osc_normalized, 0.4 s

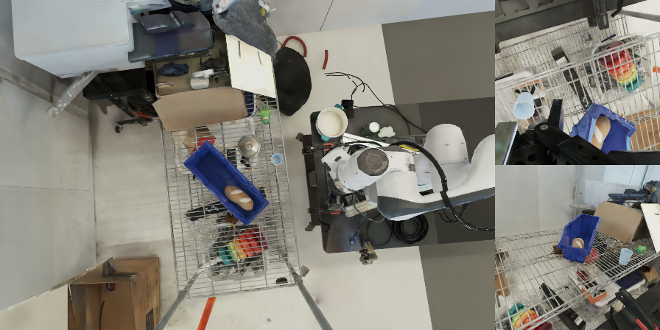R 364 60 365, 9 16 -98, 19 97 17, 88. Camera 633 78 1524, 0 -9 -100, -100 4 0

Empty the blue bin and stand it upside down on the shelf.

[0.314, 0.015, 0.104, -0.014, 0.034, -0.104, -0.99]
